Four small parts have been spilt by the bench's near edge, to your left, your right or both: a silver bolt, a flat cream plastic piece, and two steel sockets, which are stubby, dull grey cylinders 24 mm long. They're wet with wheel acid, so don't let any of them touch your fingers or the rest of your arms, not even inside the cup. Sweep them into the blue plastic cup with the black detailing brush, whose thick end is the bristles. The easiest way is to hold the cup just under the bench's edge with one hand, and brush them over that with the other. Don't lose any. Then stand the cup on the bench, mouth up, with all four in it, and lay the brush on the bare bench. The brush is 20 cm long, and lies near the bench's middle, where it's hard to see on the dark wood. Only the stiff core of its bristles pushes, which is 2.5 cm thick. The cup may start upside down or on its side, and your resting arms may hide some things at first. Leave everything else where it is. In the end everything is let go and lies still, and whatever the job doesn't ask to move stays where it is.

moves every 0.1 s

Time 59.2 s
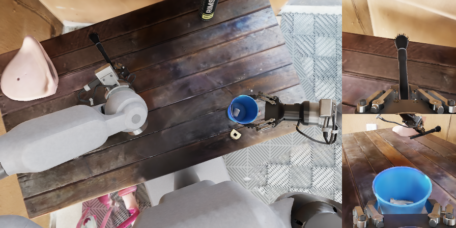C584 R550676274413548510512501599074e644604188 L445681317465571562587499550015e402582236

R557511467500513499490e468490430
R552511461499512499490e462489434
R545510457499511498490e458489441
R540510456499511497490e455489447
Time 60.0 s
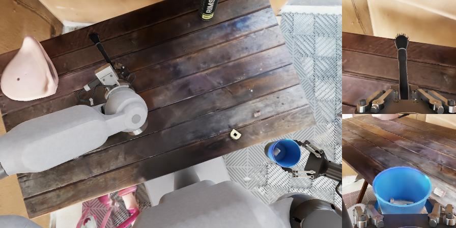C584 R582682243422552533539500592074e613597145 L445681317465571562587499550015e402582236

R509503476499504498490e476495485
R505503485e486497492
R502501494e495498498
R501501498
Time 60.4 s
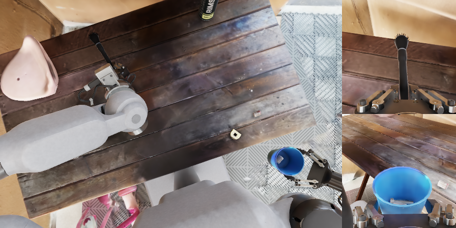C584 R584682238423554535542500591074e607596142 L445681317465571562587499550015e402582236

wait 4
L502500502501501500490e500500500
L508499507501504499490e500500501
L518499512502508499490e501501501
L526496518503512498490e502501502
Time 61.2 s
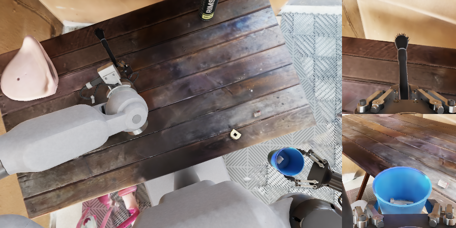C584 R584683237423554535542500591074e607596142 L450681321471570566590497542015e402582237

L536496521504516497490e502501503
L542494523505519497490e503501503
L551496519504522497490e504501505
L556496515503524496490e504502505
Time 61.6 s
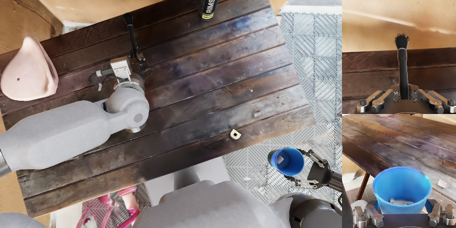C584 R584683237423554535542500591074e607596142 L470678330497566575599490513015e403582238

L561497509502526496490e504502505
L564497501502527497490e505502506
L567499492501528497490e506502507
L565502482499529496490e506502506
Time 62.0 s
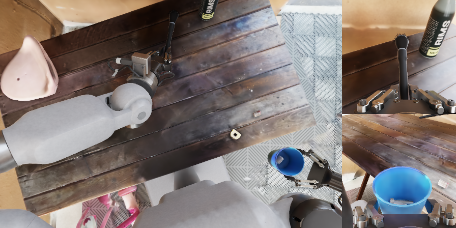C584 R584683237423554535542500591074e607596142 L498678329532564570594485471015e405583241

L560504473497530497490e505502505
L553507465495529498490e505502506
L547508458494528498490e506503506
L539509452493528499490e506503506
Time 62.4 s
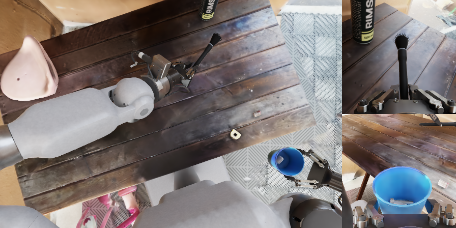C584 R584683237423554535542500591074e607596142 L521680312560567544572478434015e407584243

L530511448492526500490e506503506
L521510448491524501490e506503506
L514510448490523501490e505503505
L507508452490520501490e505503505
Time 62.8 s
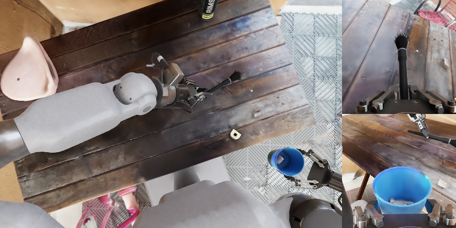C584 R584683237423554535542500591074e607596142 L530684289570571510545467417015e409584245

L501507454490517502490e505502504
L497505458490515503490e504502504
L495504464491513503490e504502504
L495501471492511502490e504502503
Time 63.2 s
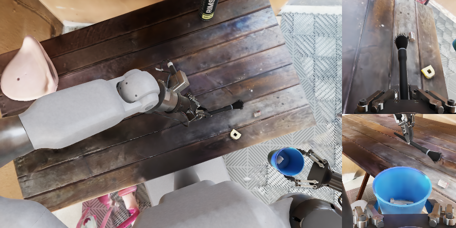C584 R584683237423554535542500591074e607596142 L530686271567572484527456414015e411585246

L494501477493509502490e503501503
L495500485496506501490e502501502
L497500492498503501490e500501501
L498501497e500501500
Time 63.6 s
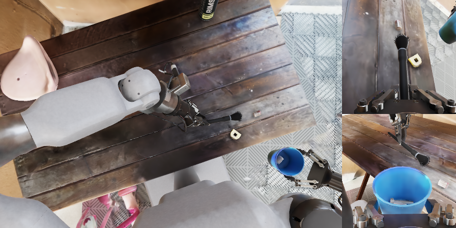C584 R584683237423554535542500591074e607596142 L528686266564572475522452415015e411585247

hold
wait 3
R499506499500501500490e499503499
R496521497499502500490e499509498
R489539495499503500490e498518497
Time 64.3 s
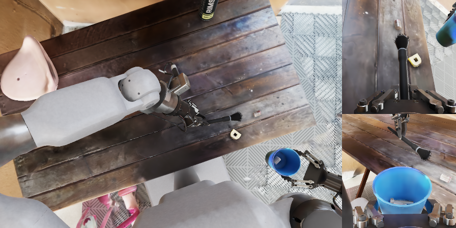C584 R583689236424555536543501590074e607598141 L528686266564572475522452415015e411585247

R479552493499504500490e498525496
R468559491e497529497
R458558489e497532498
R452551490501499502490e497532499
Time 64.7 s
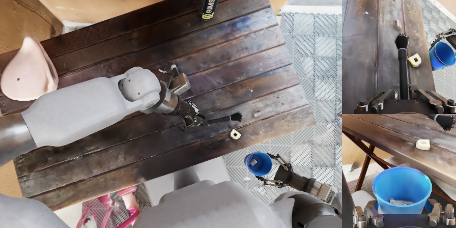C584 R570714231426556537545501589074e606609140 L528686266564572475522452415015e411585247

R451541491502498502490e497528500
R458529494502497502490e498523501
R472515497501498502490e498515501
R489505501e499507500
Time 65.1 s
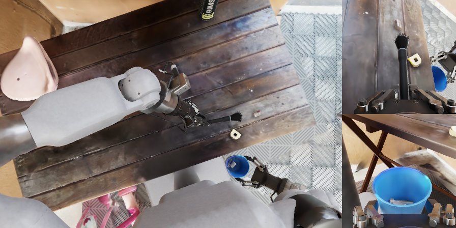C584 R556724228423554535542500591075e606617141 L528686266564572475522452415015e411586247

R498501501
hold
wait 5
R498500505 L501509494
R496500510 L502518487
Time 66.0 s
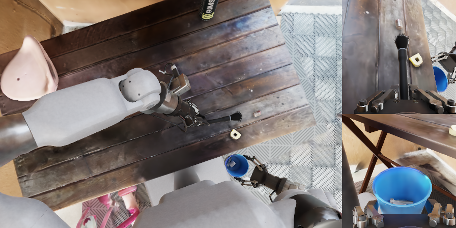C584 R555725229424554535542500591075e606618141 L529689265564573476522452415015e412586248

R494499515e521499512 L502519480
R493498518e527498516 L502516479e506497504
R493499513 L502509477e506491502
R494499511 L499504475
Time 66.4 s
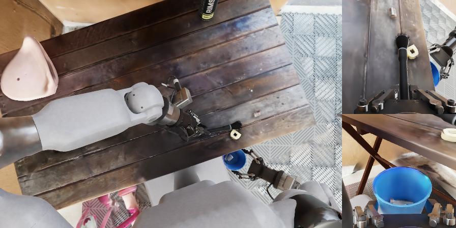C584 R553725235424554536542500591075e613619145 L530694257565572475522452415015e413587249

R496498508 L499500475
R498498503e511496507 L500500475
Re512494508 L500500475
R499500497 L500499474
